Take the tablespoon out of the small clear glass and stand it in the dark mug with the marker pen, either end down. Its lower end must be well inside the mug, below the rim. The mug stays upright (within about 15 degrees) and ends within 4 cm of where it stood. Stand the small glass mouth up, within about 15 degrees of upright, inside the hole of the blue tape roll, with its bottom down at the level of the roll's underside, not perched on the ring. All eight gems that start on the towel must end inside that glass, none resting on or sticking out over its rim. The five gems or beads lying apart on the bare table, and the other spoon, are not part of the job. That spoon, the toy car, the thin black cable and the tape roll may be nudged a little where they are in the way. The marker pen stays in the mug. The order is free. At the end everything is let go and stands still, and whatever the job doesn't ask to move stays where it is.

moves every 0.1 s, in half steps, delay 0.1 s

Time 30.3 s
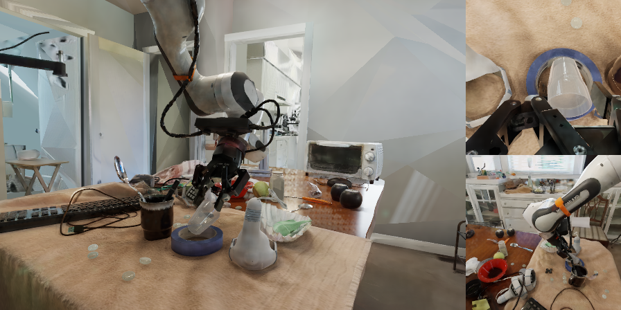C505 R486542389471578444412501547047e442427346

R472468463557500468490
R472476463557500468490
R472486465559500467490
R475492468559498467490
R479496471558496465490
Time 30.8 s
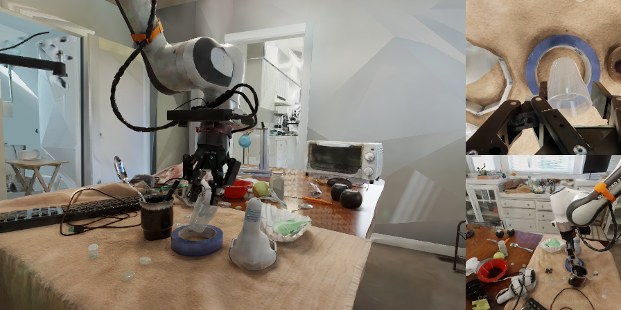C505 R484539386490597478413502550047e428406327

R482498474558494465490
R485498478555494466490
R490498480549492470490
R495494485537492476490
R501492491525492480490
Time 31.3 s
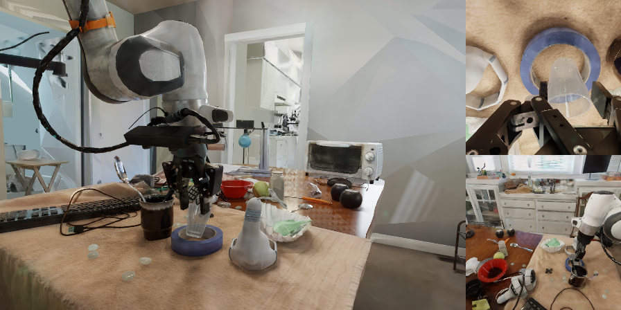C505 R480542382512598517415501553047e419398314

R508488500515490487490
R511486507508490491490
R514484512503488495490
R515484514501490496490
R515484514501490496490
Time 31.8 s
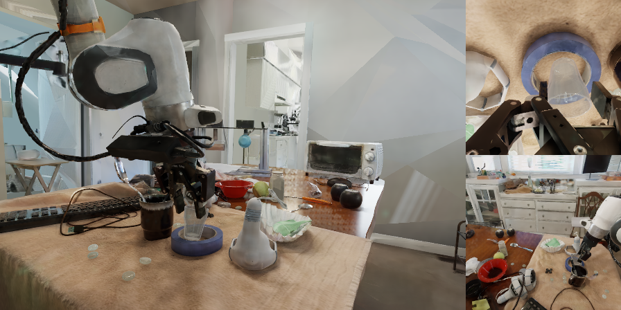C505 R479542380517596523416502554047e417397313

R513486515499490498490
R512488513499490498490
R510492512499494498490
R506498506
R501502504
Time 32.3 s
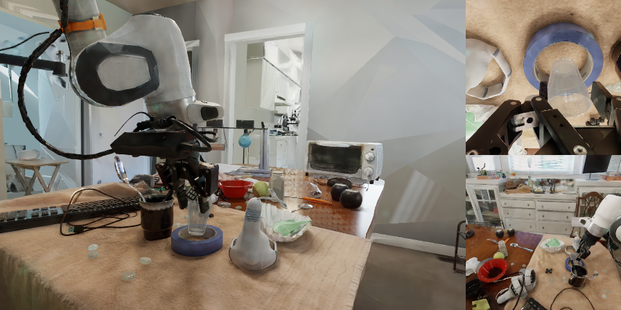C505 R481540382518595524414504550047e417397313

hold
R500504500
R502504499
hold
hold
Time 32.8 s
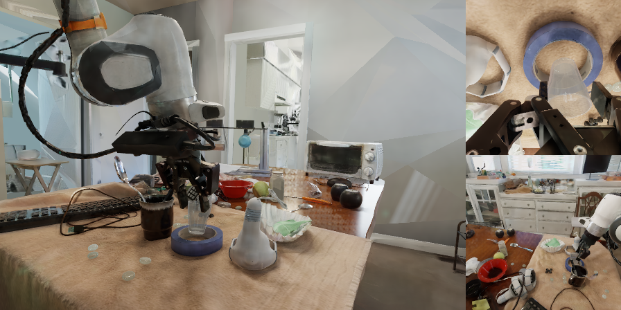C505 R481540382518596524413504549047e417397313

hold
hold
hold
hold
R500506500502504499490
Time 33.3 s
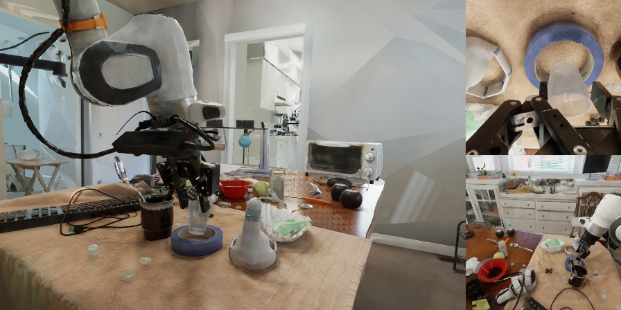C505 R481540382518596523414504550047e417397313

R499506498504508499490
R501508497507514496490
R503508497510518493490
R498512494512520490490
R496516493512520490490
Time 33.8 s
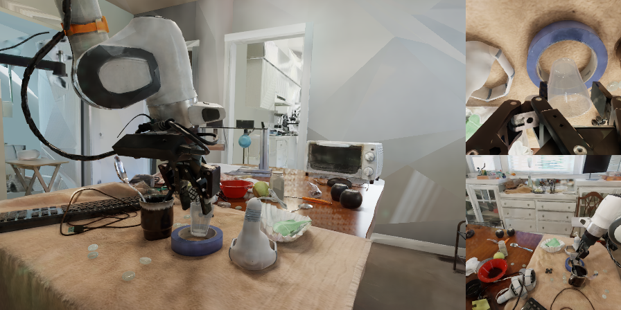C505 R482541382520595525417503556047e418398314

R495522491510518491490
R496526489508514493490
R498524488505510494490
R499520490503506495490
R500512494
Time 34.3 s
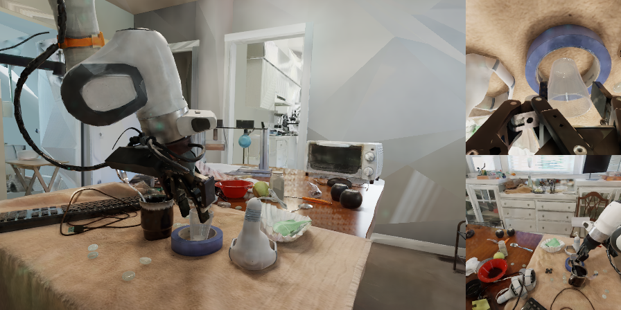C505 R481545381525593527422503563047e422399317

R499504496
hold
R499496498
R499496498
R499496498
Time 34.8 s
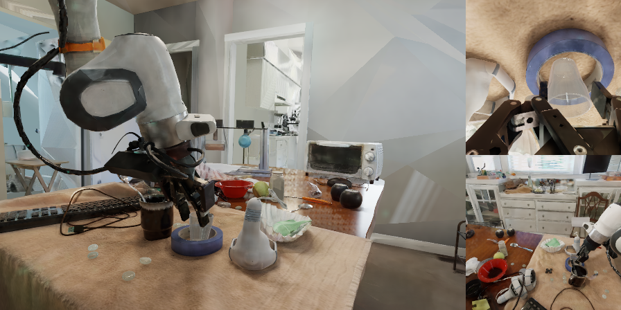C505 R481547381525593527422503563047e423400318

R497498497
R494500495
R494500495
R497500497
hold
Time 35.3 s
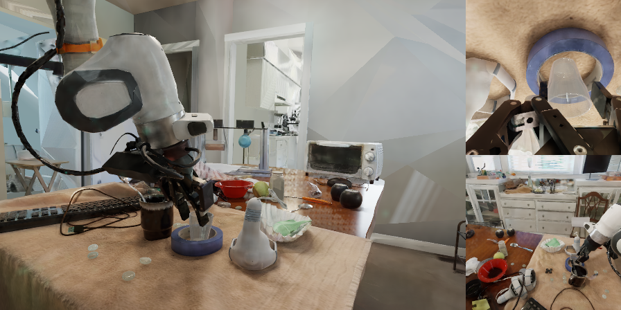C505 R481546381527592527423504564047e423400318

hold
hold
R502498499500498500517
R500498500500498500517
R502498499500498500517
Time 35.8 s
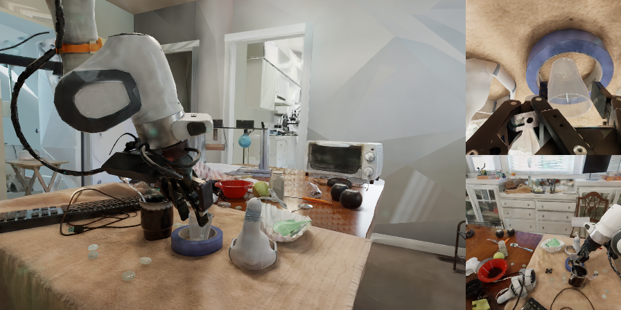C505 R481546381527592527423504564052e423400318

R504498499500500500512
R503490495497494503500
R500480494495490504500
R497462490490482507500
R492446488486476510500
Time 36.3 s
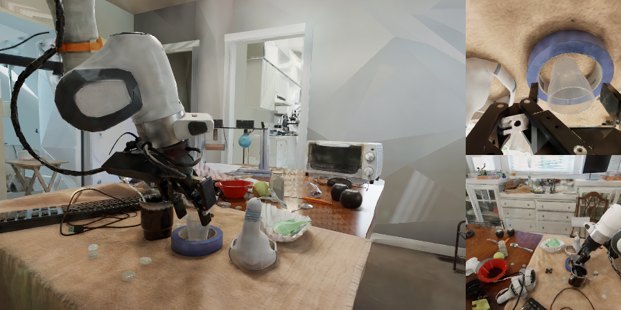C505 R481546380526593527421504561064e422400317

R487450479483484514468
R479460473482492516468
R459486456477506522470
R445508444471516528480
R435522432466524531489
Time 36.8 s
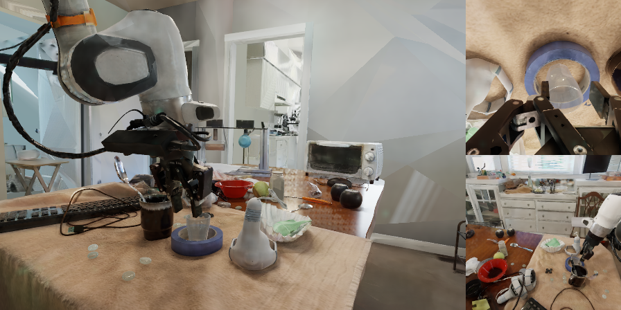C505 R476541376514597518416502554039e415396310

R431530427462528533500
R440526435465528528500
R449520444468526525500
R467512460474520518500
R479508473481516512500
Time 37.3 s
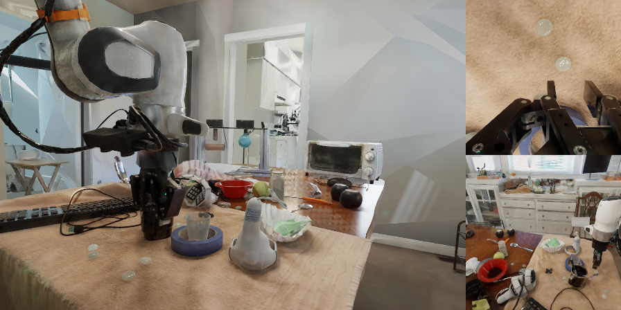C505 R464547364496600497424499565032e413396309

R491504486487510506500
R498502494491508505500
R501502497492506502500
R504502499494506502500
R504502501494506502500
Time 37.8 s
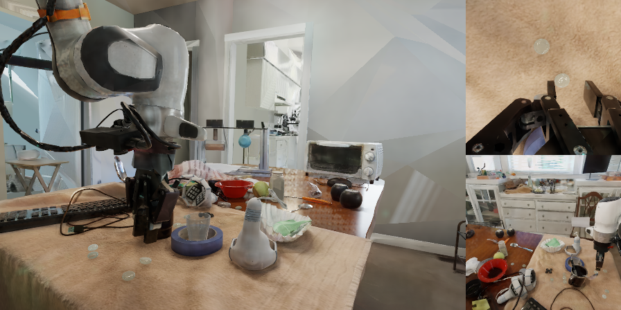C505 R461548362492599493426499568032e414396309

R504502501494504502500
R504502501494504502500
R504502501
hold
hold
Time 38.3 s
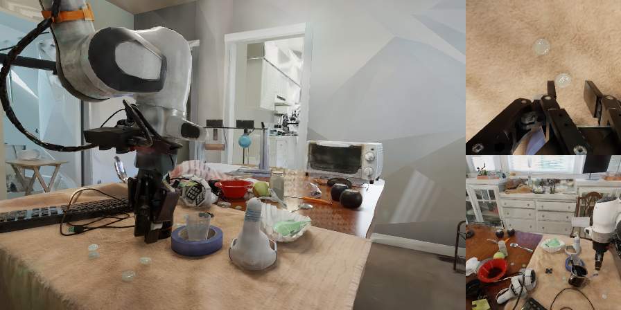C505 R462548362491599490428501569032e415396310

hold
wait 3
R497510499
R497524497
R494542495
R494556495
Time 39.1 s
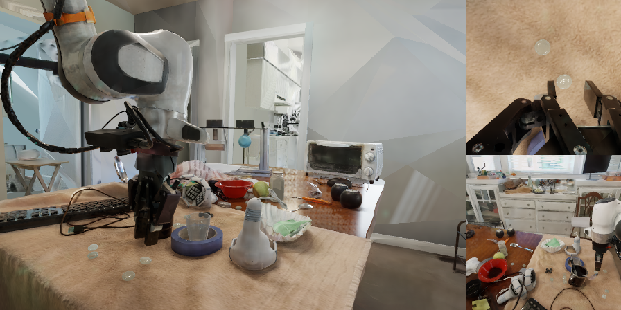C505 R462549361491599489428501569032e416397311

R497554497
R497548497
R498536501
R501526502
R501520504
